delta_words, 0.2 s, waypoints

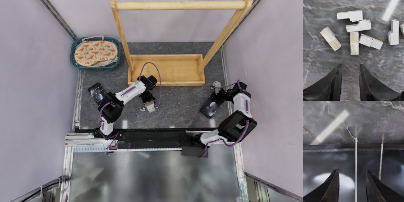R 454 959 231, -38 87 31, 65 1 76, 26. L -21 967 205, 21 87 -45, -89 -1 -45, 18. Camera 1004, 0 98 21, 100 0 0

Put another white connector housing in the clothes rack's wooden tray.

R down 7 away 3 tipaway 0 open 1 L left 3 down 6 near 4 tipleft 1 close 1
